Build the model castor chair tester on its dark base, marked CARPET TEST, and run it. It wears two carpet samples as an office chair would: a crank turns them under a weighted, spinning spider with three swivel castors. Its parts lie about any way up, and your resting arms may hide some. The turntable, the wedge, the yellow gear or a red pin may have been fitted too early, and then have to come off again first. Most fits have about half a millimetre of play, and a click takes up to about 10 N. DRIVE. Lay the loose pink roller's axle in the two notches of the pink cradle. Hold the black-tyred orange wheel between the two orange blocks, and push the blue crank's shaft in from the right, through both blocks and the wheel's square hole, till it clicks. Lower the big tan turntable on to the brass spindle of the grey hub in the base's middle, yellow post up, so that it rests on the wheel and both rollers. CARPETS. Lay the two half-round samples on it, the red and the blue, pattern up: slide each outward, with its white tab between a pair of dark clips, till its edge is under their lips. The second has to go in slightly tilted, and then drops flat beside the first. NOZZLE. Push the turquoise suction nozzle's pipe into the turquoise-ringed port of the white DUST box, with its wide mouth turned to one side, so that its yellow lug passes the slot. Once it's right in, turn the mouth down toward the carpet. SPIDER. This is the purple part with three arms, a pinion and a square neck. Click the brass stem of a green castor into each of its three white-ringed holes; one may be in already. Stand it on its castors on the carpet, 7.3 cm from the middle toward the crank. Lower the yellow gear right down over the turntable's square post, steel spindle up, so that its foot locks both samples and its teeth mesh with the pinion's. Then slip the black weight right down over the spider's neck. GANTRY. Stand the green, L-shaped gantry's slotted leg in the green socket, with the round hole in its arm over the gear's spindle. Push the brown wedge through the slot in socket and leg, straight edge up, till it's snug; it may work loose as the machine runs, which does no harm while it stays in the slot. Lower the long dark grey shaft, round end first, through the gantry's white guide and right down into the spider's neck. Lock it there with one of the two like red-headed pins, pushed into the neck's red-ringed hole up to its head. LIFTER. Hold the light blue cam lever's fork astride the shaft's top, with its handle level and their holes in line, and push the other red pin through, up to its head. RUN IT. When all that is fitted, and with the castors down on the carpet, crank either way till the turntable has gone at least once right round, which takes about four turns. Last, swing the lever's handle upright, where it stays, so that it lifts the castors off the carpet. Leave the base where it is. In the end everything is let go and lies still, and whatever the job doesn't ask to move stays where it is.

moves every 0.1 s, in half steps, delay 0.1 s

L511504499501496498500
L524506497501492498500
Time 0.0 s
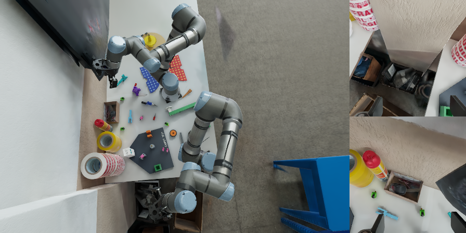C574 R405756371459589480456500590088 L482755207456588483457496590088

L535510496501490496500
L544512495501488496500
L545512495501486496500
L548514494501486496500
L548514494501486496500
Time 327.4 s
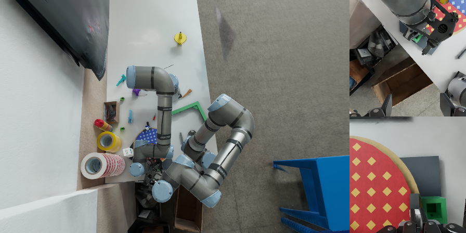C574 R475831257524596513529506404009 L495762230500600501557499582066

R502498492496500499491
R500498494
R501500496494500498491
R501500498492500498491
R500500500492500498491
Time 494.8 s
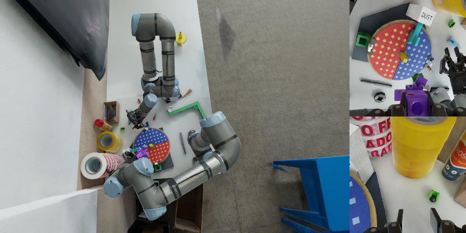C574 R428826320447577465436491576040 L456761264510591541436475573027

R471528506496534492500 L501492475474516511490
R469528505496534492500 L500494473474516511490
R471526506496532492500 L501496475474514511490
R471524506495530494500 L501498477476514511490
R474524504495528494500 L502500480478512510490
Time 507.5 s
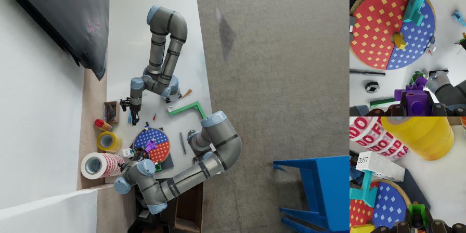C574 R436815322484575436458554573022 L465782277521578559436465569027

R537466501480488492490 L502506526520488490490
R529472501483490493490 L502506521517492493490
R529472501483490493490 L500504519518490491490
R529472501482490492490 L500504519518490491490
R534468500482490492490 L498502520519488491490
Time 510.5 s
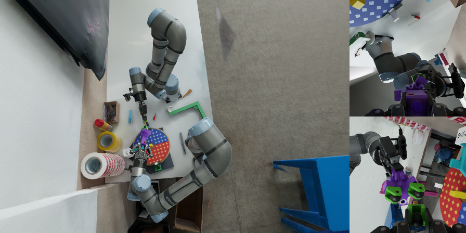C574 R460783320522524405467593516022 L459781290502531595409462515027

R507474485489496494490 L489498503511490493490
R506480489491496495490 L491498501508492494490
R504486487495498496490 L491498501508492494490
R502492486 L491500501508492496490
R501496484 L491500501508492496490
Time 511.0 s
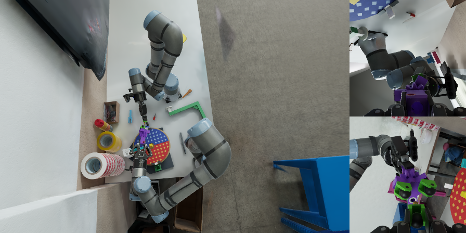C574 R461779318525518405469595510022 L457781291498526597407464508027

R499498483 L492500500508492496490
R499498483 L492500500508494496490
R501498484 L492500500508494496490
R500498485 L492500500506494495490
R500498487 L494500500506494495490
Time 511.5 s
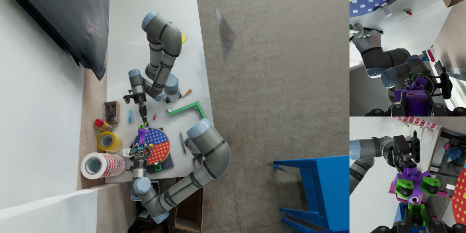C574 R461779316525518405470595510022 L456781291495523597406465504027

R500500487 L494500500505494497490
R499500489 L494500500505496497490
R499500489 L494500500503496497490
R499500489 L496500499503496497490
R499500489 L496500499503496497490
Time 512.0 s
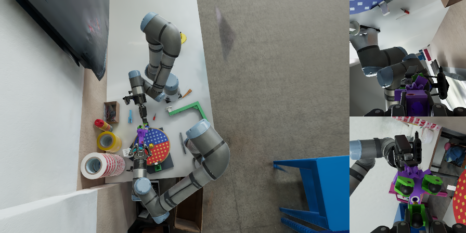C574 R461779314525518405470595510022 L455781291493521598406467500027

R499498489 L496500499503496497490
R499498489 L496500501505496497490
R499498489 L496500501505496497490
R499500491 L496500501505496497490
R500500492 L496500501
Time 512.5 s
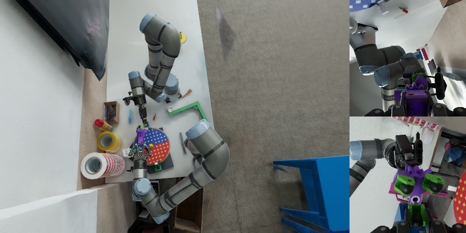C574 R461779313525518405470595510022 L454781291491519598405468498027

R500500492 L496500499
R500500494
R500498494
R499498496
hold
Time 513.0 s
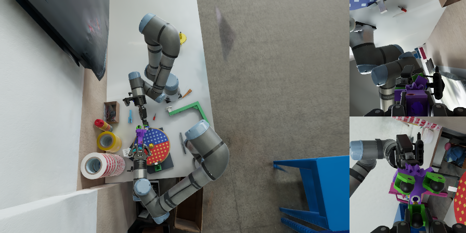C574 R461779312525518405470595510022 L454781290490518598405469496027

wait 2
R499502496496500499490
R499504491494500500490
R499506489492500500490
R499506491492500500490
R500504492
R500502492
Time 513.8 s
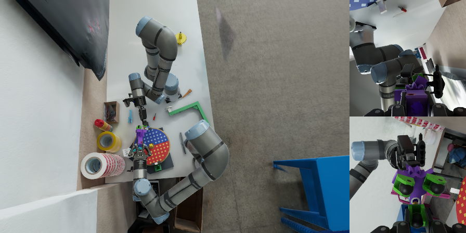C574 R461779311525515404470595508022 L454781290490518598405469496027

R500502492
R500500492
R500500492
R500500492
R500500494
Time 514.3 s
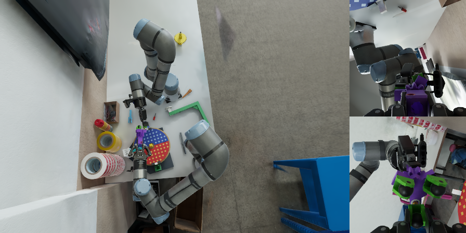C574 R461780309525514404470595506022 L454781290490518598405469496027

R500500494
R500500494
R500500494
R500500494
R500500494
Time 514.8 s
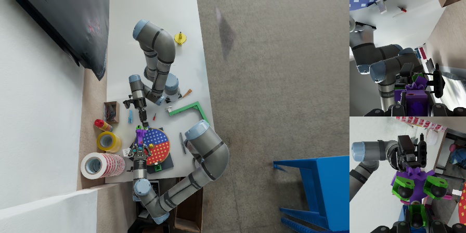C574 R461780308525514404470595506022 L453781290490518598405469496027

R500500494
R500500494
R500500494
R500500494
R500500494
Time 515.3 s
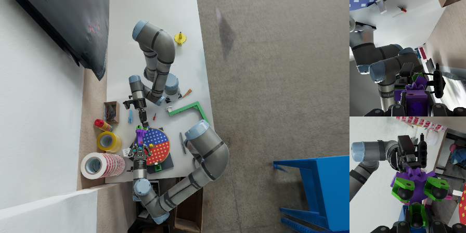C574 R461780308525514404470595506022 L453781290490518598405469496027

R500500494
R499500496
hold
hold
hold
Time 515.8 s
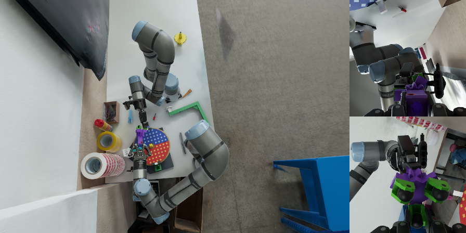C574 R461780307525514404470595506022 L454781290490518598405469496027

hold
R499500497
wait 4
R500498500500500500514
R500498500500500500509
R500500500500500500509
R500500500500500500509
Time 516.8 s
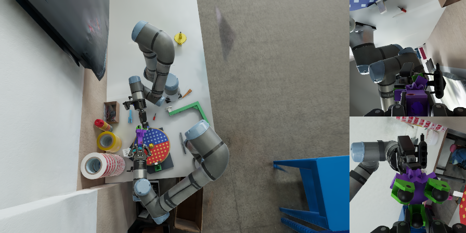C574 R461780306525514404470595506022 L453781290490518598405469496027

R500500500500500500509
hold
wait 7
R498498508
R496498513
R493496521
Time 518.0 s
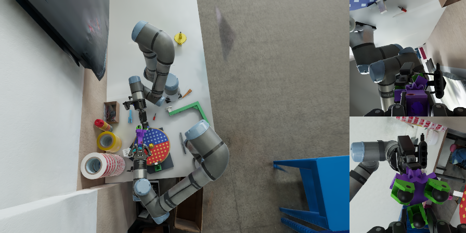C574 R461780307525514404470595506031 L454781290490518598405469496027

R494496519
R493496521
R494496519
R494496519
R494496519
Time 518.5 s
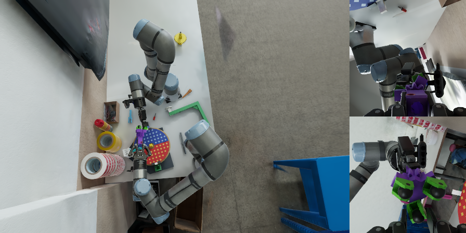C574 R460780309525514404470595506031 L454781290490518598405469496027

R494496519
R495496517
R495496515
R496496513
R496496511
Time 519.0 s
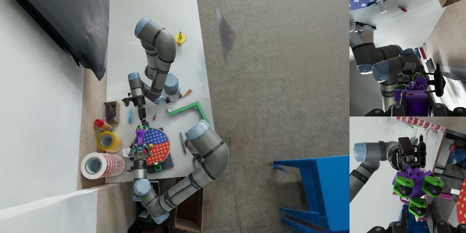C574 R459779312525514404470595506031 L454781290490518598405469496027

R496496511
R496498511
R497498510
R495498509
R495498509
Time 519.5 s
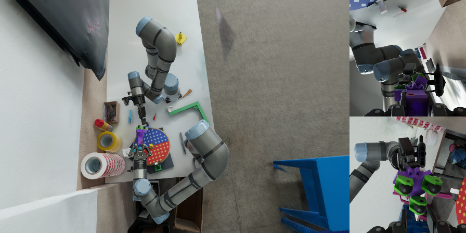C574 R459779314525514404470595506031 L454781290490518598405469496027

R495498509
R496496507
R498496508
R498496508
R498496508
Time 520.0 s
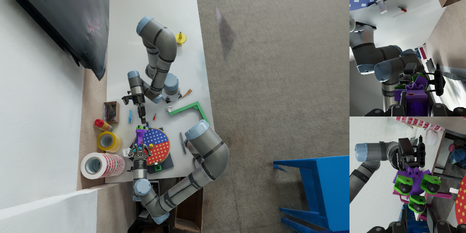C574 R459779315525514404470595506031 L454781290490518598405469496027

R498498508
R496498507
R496498505
R497498503
hold
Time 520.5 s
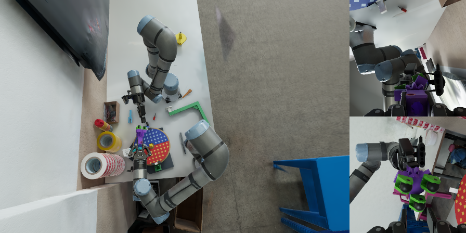C574 R458779316525514404470595506031 L454781290490518598405469496027

hold
hold
R494500511506506495500
R489502522512510489500
R484506531518516483500
R487508529516516484500
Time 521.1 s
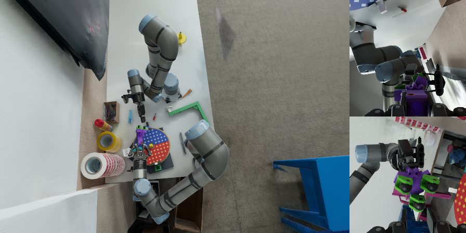C574 R458778317524515404472596508031 L454781290490518598405469496027

R485508533519518481500 L501502504492502504490
R483510534519518481500 L502506507485506508490
R482510538522520477500 L503510509476510511490
R483508533519518481500 L503510509478510510490
R485508535519518481500 L503512509476512511490
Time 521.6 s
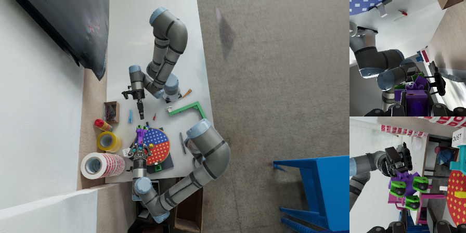C574 R456779321517522404481596518031 L454781291491521597406467499027

R484510537519520481500 L503512509473514512490
R483510541521522479500 L503512509470516516490
R485510533516518482500 L503510509475512513490
R485510535519520481500 L503510509475512513490
R482510536519520481500 L503512509472514514490
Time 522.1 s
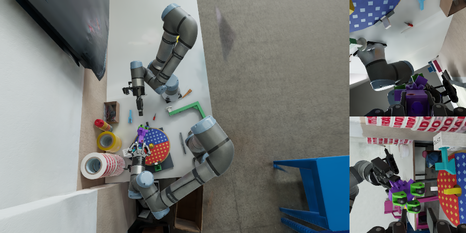C574 R453780327510531405495595530031 L454783292496535593409461511027

R481510540521522479500 L503512509471514514490
R483506533518518483500 L503510509476512511490
R483506534518520483500 L503510509475512513490
R482506536519520481500 L503510509472514514490
R481508540521522479500 L503512509470514516490
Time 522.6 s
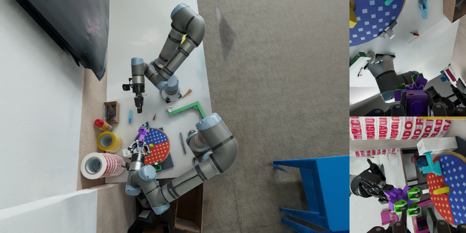C574 R450782333504539408507592539031 L455785294499548588413457523027

R485506533518518483500 L503512509475512513490
R485508535518520483500 L503512509475512513490
R484508537518520483500 L503512509475514513490
R481508540521522481500 L503514509472514514490
R483506534517520485500 L503512509476512511490
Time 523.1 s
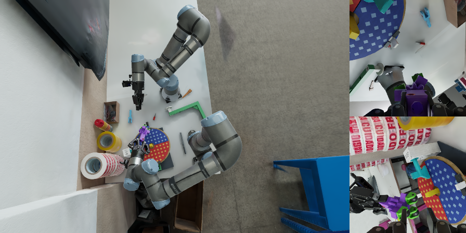C574 R448783338499548412520586547031 L455786295501560580418455535027

R482506536518520483500 L503512509473512512490
R484506539520522483500 L503512509473514512490
R482508543521522481500 L503512509471514514490
R485506535517520485500 L504512508475512513490
R484506537520520483500 L503512509475512513490
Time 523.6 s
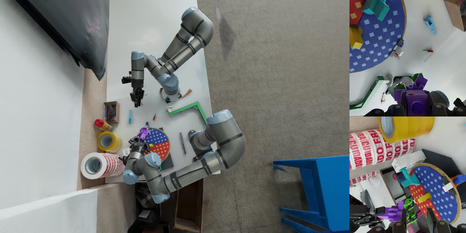C574 R446784343494556417532580551031 L455788296502569572423455546027

R482506538520522483500 L503512509473514512490
R480508542522522482500 L503512509472514514490
R484506537517520485500 L503510509475512513490
R484506537519520485500 L503512509475512513490
R484506539520522483500 L503512509473512512490
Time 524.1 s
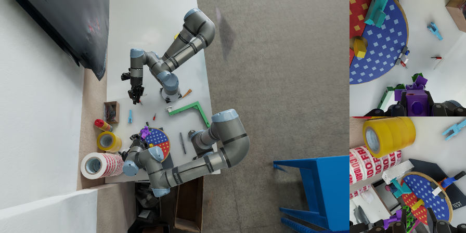C574 R443785349491566425546570555031 L456789297501580560431457558027

R482508543522524484500 L503512509471514514490
R484506537519520485500 L504510508475512513490
R484506539519520485500 L504512508475514513490
R484506539519522485500 L503512509473514512490
R480508542522522484500 L503512509472514514490
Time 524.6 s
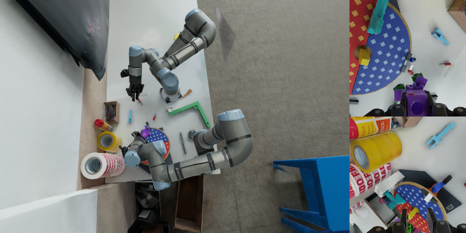C574 R441786355489574433557560556031 L456791299499587549438461568027

R482508536519520485500 L503510509475512513490
R482508538521520486500 L503510509475512513490
R481508540521522486500 L503512509473512512490
R480508542524522484500 L503512509471514514490
R484508537521520486500 L502512507475512513490
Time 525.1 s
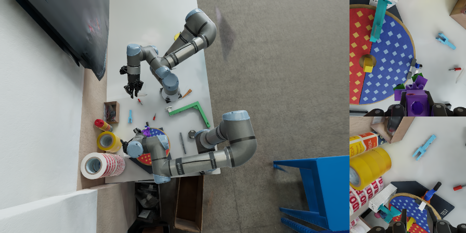C574 R438787361488581443567549555031 L457793300496593536445467577027

R484508539521520486500 L502512507475512513490
R483508541523522486500 L502512507473514512490
R480508542523522486500 L503512509472514514490
R484506539521520488500 L501510509475512513490
R481506540523520488500 L503510509475512513490
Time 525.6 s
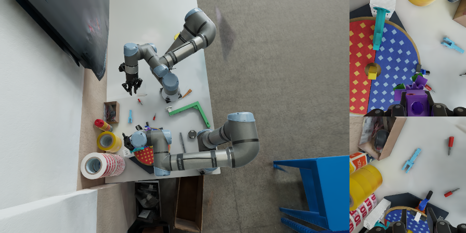C574 R436788367489588454576538552031 L457794301491597523453475585027

R483506541523522488500 L501510509472512514490
R480508544525522487500 L503510509472514514490
R483508541523520488500 L502510507475512513490
R483508541523520488500 L504512508473514512490
R482508543523520488500 L503514509473514512490
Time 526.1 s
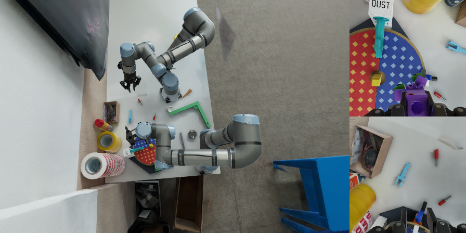C574 R433789373490593465584527548031 L457796302485598511460484590027

R480508542525522487500 L503516509472514514490
R481506540523520488500 L501516509475512513490
R484506539523518488500 L502524507480510510490
R485506535520516490500 L501528504483508507490
R485506533519516491500 L501532504488506505490
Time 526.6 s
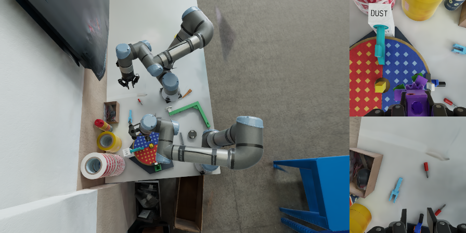C574 R431790379493597477590516541031 L457798303478598499467494594027

R487504529517514493500 L501534503491504503490
R487504527517514493500 L501532503492504504490
R488504526514512494500 L501532503493502502490
R492504520512510495500 L501526503495502503490
R492504518512508495500 L501524503
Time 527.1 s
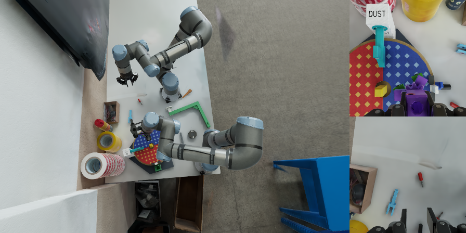C574 R429791384496599486593509536031 L457802304476597495470498595027

R493504517509508497500 L502522501
R493502517509508497500 L502522501
R491502516509506497500 L502520501
R491502514509506497500 L502520501
R492502512508506496500 L500518500
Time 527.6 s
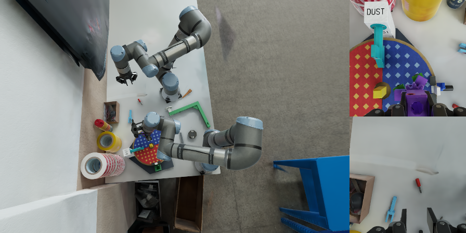C574 R428791386497600492595505532031 L457805304475597494470498595027

R494502511508506496500 L500516500
R494502511507504498500 L500516500
R495502509505504497500 L500514500
R495502509505504497500 L502514501
R495502509505504497500 L502512501
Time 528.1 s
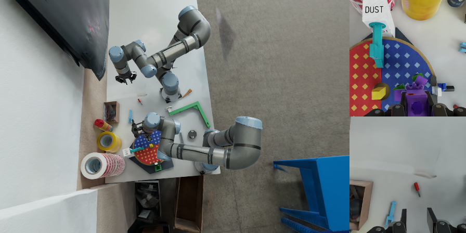C574 R427791388499600495595503530031 L457807304475597494470499595027

R495502509504504499500 L502512501
R496502507504504499500 L502512501
R496502507504504499500 L500512500
R496502507505504497500 L500512500
R496502507505502497500 L500512500
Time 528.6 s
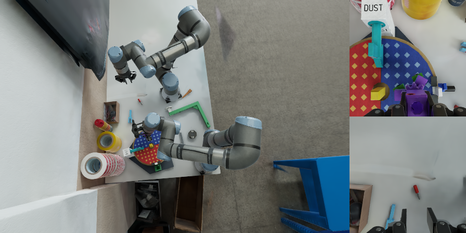C574 R427791389500600497596501528031 L457808304475597494470499595027

R496502507505502497500 L500512500
R496502507505502497500 L502512501
R496500507 L503510499
R496500505 L503508499
R497500503 L502506501
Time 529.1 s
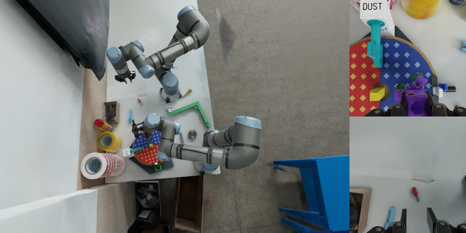C574 R426792390501600499596499527031 L457809304475597494470499595027

L500504500
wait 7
L502502501
L502504501
L502506501
L502506501
L502508501
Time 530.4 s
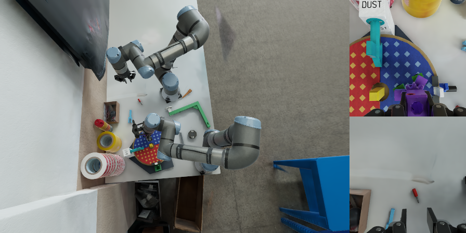C574 R426792391501600500596499527031 L458810304476597494470499595027

L502508501
L500508500
L500508500
L500508500
L500508500
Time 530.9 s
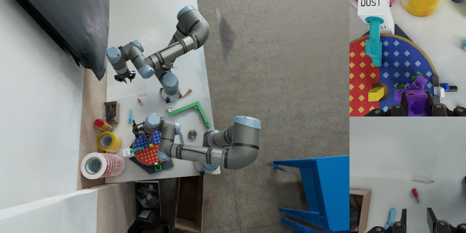C574 R426792391501600500596499527031 L458812304475597494470499595027

L500506500
L500506500
L500506500
L500506500
L500504500
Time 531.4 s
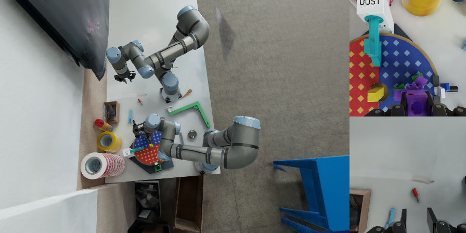C574 R426792391501600500596499527031 L458813304475597494470499595027

hold
hold
hold
L500500500500500500514
L500500500500500500514
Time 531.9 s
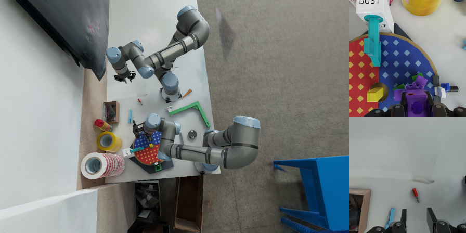C574 R426792391501600500596499527031 L458813304475597494470499595027

L500500500500500500514
L500500500500500500514
L500500500500500500514
hold
hold
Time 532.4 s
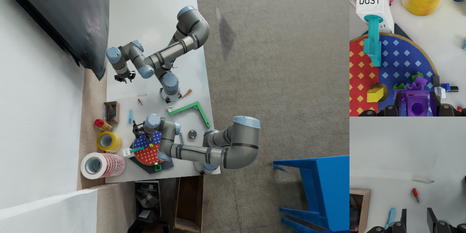C574 R426792391501600500596499527031 L458813304475597494470499595041

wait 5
L504486501
L508474502
L516438503
L523406507
L519416506
L515436505
L510460503
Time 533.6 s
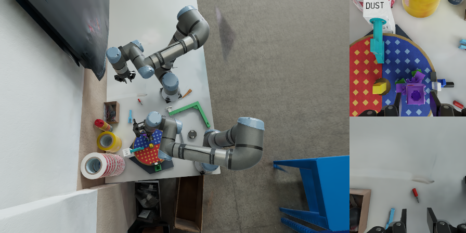C574 R426792391501600500596499527031 L460805305476597494470499595041

L506478502
L502488501
L500494500
hold
hold
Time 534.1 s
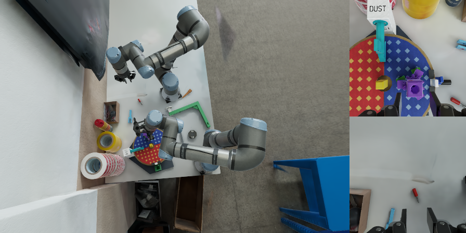C574 R426792391501600500596499527031 L461801305476597494470499595041

hold
L500504500
hold
hold
L501504498
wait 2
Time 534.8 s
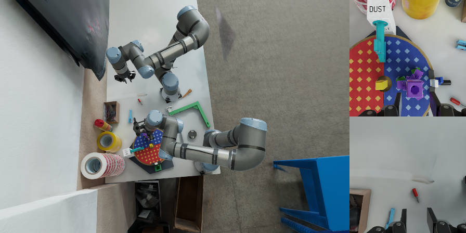C574 R426792391501600500596499527031 L461801305475597494470499595041

hold
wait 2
R494502511502506501514
R491502522502510501515
R485504533502516501515
R481504540502518501515
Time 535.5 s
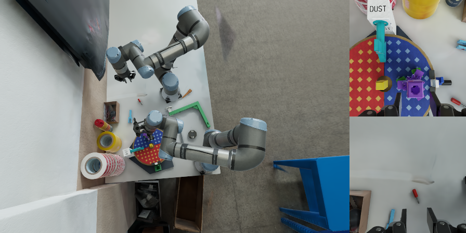C574 R426792392501600500597499525034 L461801305475597494470499595041

R480504544502520501508
R479502546504520501500
R481500540504518501500
R483502541504518501500
R483502541502518501500
